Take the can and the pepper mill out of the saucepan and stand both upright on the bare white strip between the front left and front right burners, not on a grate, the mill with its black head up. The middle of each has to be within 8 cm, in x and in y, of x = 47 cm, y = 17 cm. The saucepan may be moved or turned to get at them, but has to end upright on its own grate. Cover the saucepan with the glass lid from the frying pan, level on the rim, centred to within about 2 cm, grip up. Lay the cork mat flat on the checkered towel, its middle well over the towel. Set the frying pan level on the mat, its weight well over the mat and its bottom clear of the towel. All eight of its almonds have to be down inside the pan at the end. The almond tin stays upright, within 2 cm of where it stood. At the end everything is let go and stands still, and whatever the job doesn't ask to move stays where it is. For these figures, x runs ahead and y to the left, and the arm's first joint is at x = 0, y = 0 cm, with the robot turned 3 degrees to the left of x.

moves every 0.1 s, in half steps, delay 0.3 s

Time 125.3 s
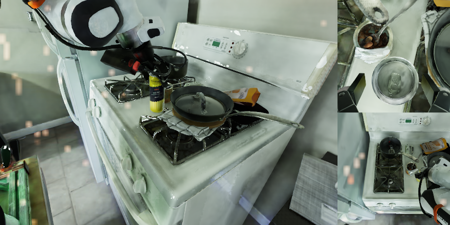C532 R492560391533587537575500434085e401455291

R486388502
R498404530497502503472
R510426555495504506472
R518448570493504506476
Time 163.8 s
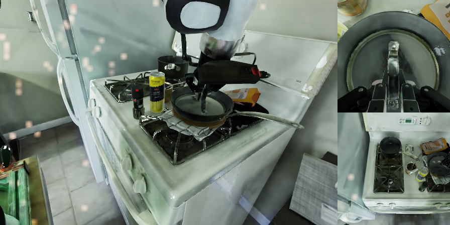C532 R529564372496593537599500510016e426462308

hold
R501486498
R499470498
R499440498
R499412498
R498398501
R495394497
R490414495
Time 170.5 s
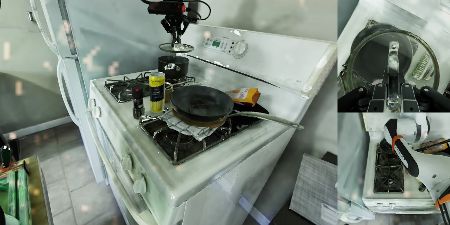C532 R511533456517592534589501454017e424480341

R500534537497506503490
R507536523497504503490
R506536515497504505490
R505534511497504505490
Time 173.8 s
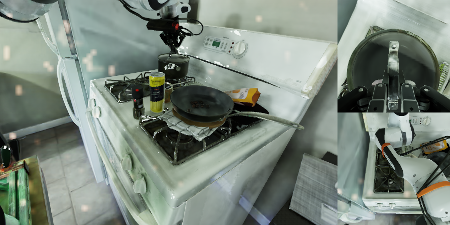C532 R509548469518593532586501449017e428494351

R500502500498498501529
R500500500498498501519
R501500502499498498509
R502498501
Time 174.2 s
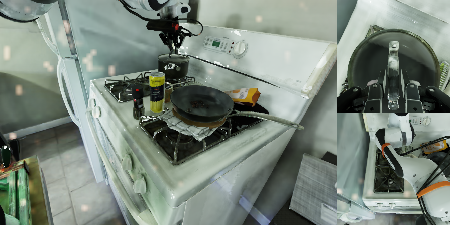C532 R509549469518593532586501449033e428494351

hold
hold
hold
hold
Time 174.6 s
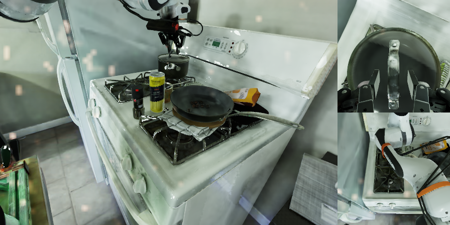C532 R509549469517593532586501449047e428494351

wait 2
R499488498
R498478494
R492454486
R486436475
R475416457
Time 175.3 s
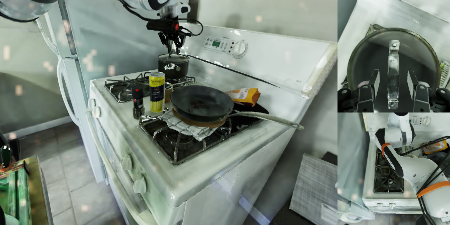C532 R509549469518593532586501450047e428493350

R464406440
R452400420495502506500
R442400408495504506500
R441406403496504507500
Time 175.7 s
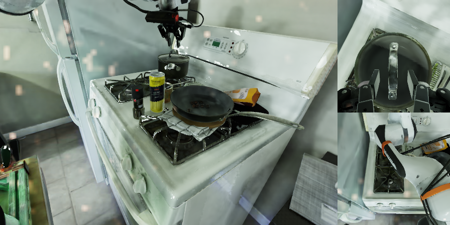C532 R508539468520592533587500450047e426489348

R441416403498504507500
R449440417498504507500
R457460431498506507500
R470486453498506507500
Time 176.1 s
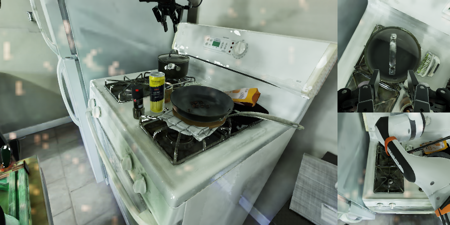C532 R503522458520592533587499451047e421478340

R480502468497506505500
R488512481497506505500
R494512487497506503500
R495510489499506502500
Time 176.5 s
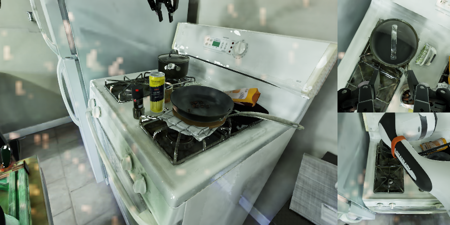C532 R498513450519592533587500451047e417470331

R495506491499506502500
R496502493
R498500494
R499498496
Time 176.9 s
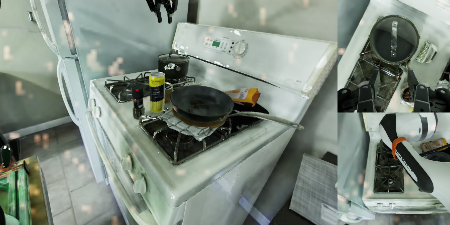C532 R497514449518593532587500451047e417469330

hold
hold
hold
hold
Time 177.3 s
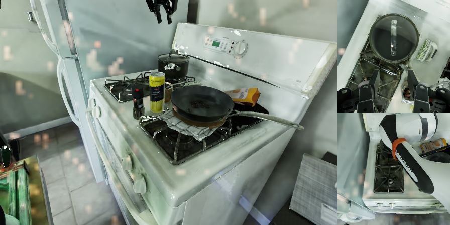C532 R497515448518593532586501449047e416469330

hold
hold
hold
hold
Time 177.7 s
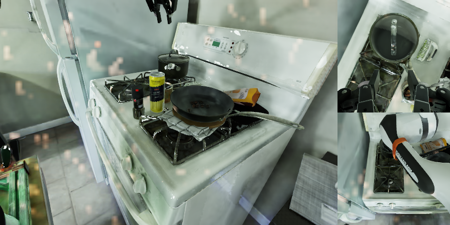C532 R496514448518593532586501449047e416469330

hold
hold
hold
hold
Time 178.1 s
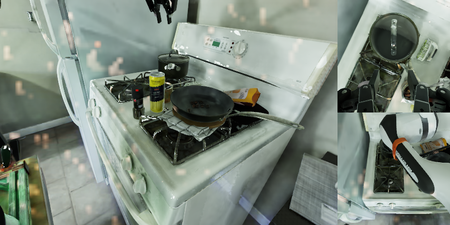C532 R496514448518593532586501449047e416469330

hold
hold
hold
hold
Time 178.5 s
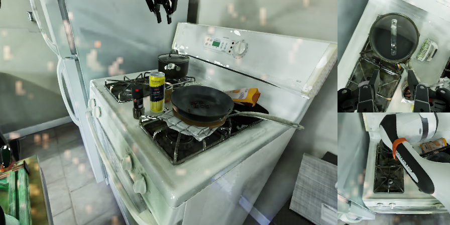C532 R496514448518593532586501449047e416469330

done
